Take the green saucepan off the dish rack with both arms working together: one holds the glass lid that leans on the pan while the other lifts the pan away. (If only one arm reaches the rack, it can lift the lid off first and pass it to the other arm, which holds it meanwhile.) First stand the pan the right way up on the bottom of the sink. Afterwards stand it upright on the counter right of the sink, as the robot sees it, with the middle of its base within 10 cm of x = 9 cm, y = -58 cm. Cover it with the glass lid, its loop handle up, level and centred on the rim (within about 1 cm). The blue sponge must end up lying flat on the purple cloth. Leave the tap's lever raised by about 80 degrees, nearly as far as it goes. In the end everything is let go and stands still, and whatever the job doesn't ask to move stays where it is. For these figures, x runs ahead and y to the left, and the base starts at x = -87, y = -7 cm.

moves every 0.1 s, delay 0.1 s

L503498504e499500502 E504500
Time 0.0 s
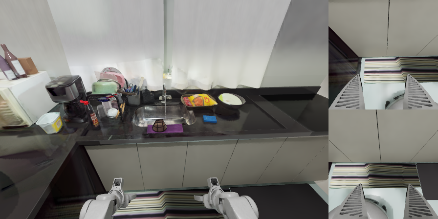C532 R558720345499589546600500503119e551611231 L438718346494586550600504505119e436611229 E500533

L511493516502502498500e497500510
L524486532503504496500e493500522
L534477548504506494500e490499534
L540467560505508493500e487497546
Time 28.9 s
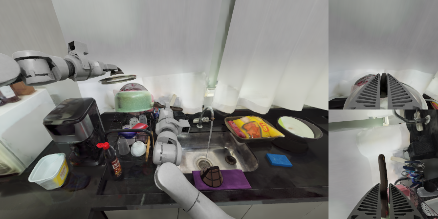C533 R505590405499506600487599494022e549608253 L437548421529526592594473478016e379527263 E500533

R534461500509497485490e529506491
R537456495510496481490e534505488
R536454488509496477490e538504486
R533453482509497473490e540502485
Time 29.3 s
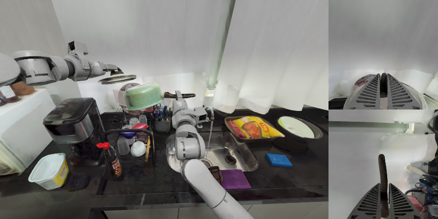C533 R520571404495492600512599509022e561610250 L437548421529526592594473478016e379527263 E500533

R529454477509498469490e541499485
R525458473508499467490e542497484
R520463469506500466490e542494485
R516468468505502465490e541492485
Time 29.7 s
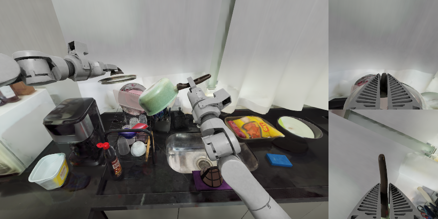C533 R532552395488482598553582521022e577609245 L437548421529526592594473478016e379527263 E500533

R513473468505503466490e538490487
R510478470504503469490e534489488
R508482474504504473490e529489490
R506486478503504478490e524490492
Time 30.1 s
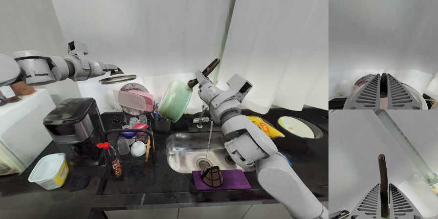C533 R537541384485480597584549523022e590605241 L437548421529526592594473478016e379527263 E500533

R505490483502503484490e518492494
R504493489501502490490e511494496
R502498495500501496490e505497498
R502499499
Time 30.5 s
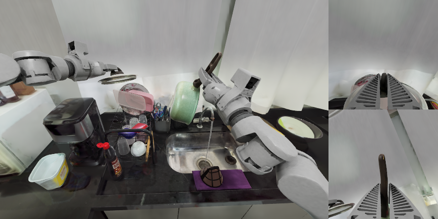C533 R538539379484481597592534522022e595603240 L437548421529526592594473478016e379527263 E500533

R503499500
R503499500
R503499500
R502499500
R502499500
hold
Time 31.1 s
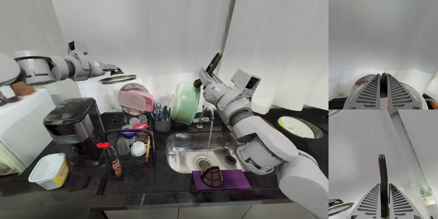C533 R539539379484481597592534521021e595603240 L437548421529526592594473478016e379527263 E500533

hold
hold
hold
R494503501500499498490e500500501
R476514507500496490490e502499507
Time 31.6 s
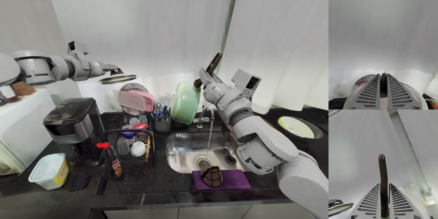C533 R538539379484481597592534521021e596603241 L437548421529526592594473478016e379527263 E500533

R454530514500493479490e504497517
R439551519499490469490e507495526
R436573522497489462490e510492532
R446595524495490456490e512489536
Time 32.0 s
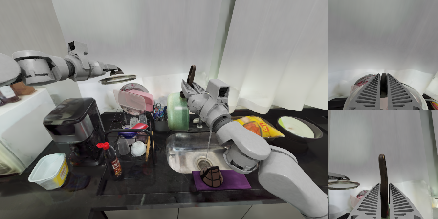C533 R515560385466493594594499534021e598601248 L437548421529526592594473478016e379527263 E500533

R469611526494491451490e514486537
R501617528493494449490e515483536
R535613529493499451490e515481532
R561595529494502455490e515481528
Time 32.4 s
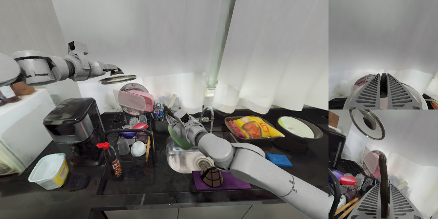C533 R509609392462528588569445547021e602596260 L437548421529526592594473478016e379527263 E500533

R574572526495505461490e513482523
R570546522497506470490e510485517
R550521515499504482490e506490511
R525502510500503492490e503495505
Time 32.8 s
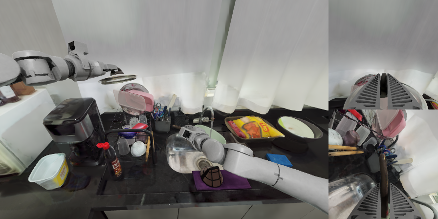C533 R532633400481545588544424548021e606591267 L437548421529526592594473478016e379527263 E500533

R509498504501501497490
R504497502
R504497502
R504498502
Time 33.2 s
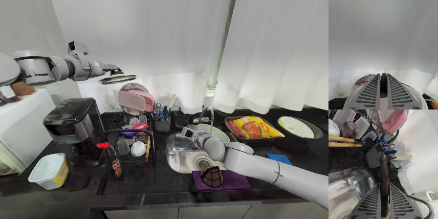C533 R533633400482545588542423548021e607590268 L437548421529526592594473478016e379527263 E500533

R504498502
R503498501
R502498500
hold
